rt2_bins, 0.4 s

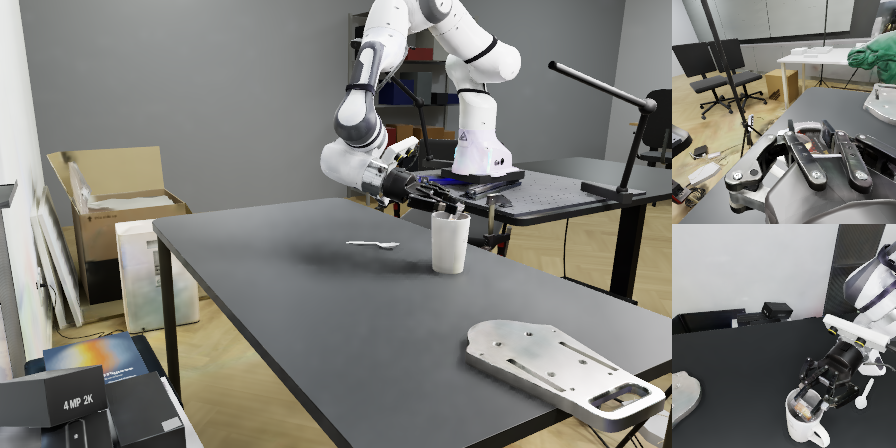R 431 360 149, -48 85 -24, 88 47 -9, 40. Camera 1274 1206 417, -51 -82 -26, -85 53 0

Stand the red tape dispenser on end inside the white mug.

0 128 128 128 128 128 128 255
